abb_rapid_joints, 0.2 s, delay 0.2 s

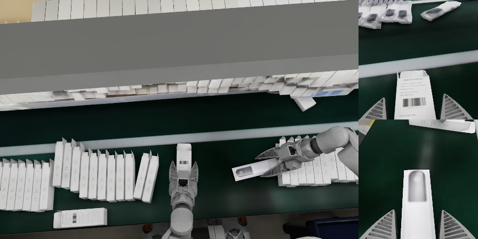R joints -65 -79 -8 -97 23 11 72, 319 -274 44, -8 61 -79, 99 13 0, 63. L joints 99 -2 33 -144 15 48 16, 349 37 46, 76 -8 -64, -11 -99 0, 80. Camera 77 57 1313, 35 -1 -94, -7 -100 -2
T_ROB_R: MoveAbsJ [-64.7,-79.3,-7.8,-97.2,22.6,11.4,72.2], vmax, fine, tool0;
T_ROB_R: g_MoveTo 62.7;
T_ROB_L: MoveAbsJ [99.3,-2.1,33.1,-144.0,15.5,48.2,16.4], vmax, fine, tool0;
T_ROB_L: g_MoveTo 79.8;

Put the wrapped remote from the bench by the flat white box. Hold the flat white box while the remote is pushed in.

T_ROB_R: MoveAbsJ [-62.6,-77.1,-10.2,-95.9,20.4,12.1,72.3], vmax, fine, tool0;
T_ROB_R: g_MoveTo 63.3;
T_ROB_L: MoveAbsJ [98.3,-2.5,31.8,-141.6,14.6,46.9,16.0], vmax, fine, tool0;
T_ROB_L: g_MoveTo 81.5;
